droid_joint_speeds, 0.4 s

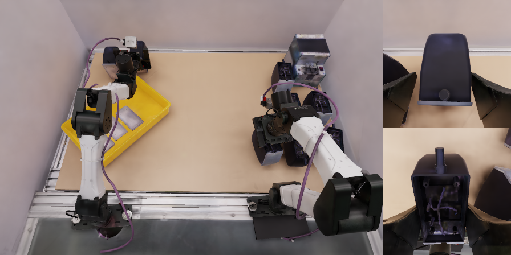R joints 2 67 47 -51 -1 -5, 207 -296 89, 29 3 -96, 12 -99 1, 62. L joints -10 142 97 40 -6 -1, 676 203 91, 99 -7 -9, -7 -100 -1, 87. Camera -117 -5 842, 47 -2 -88, -6 -100 -1

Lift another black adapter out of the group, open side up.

[0.15, -0.07, 0.44, -0.35, 0.14, 0.33, 0.54, -0.05, -0.72, -0.60, -0.24, -0.18, -0.03, 0.01]
